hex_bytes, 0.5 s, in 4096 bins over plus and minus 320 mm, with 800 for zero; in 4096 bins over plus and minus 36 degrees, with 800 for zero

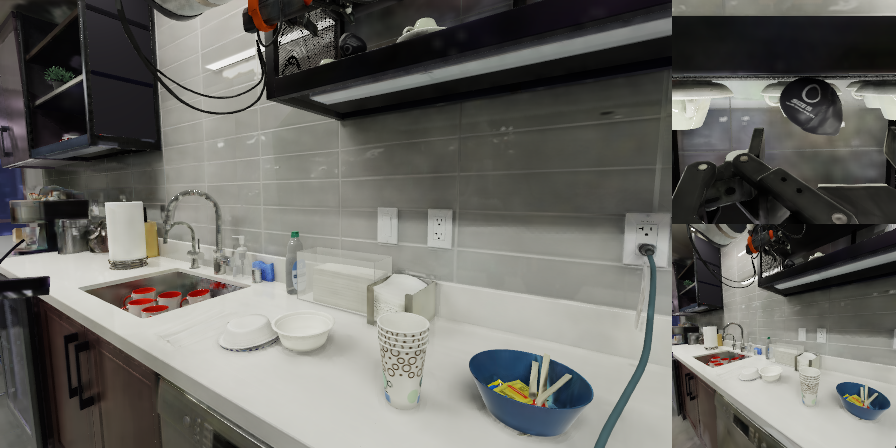R 1 -331 703, 57 22 79, -81 0 58, 88. Camera 372, 0 10 99, 100 1 0

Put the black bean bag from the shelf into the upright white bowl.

7F47FD96D800800800000
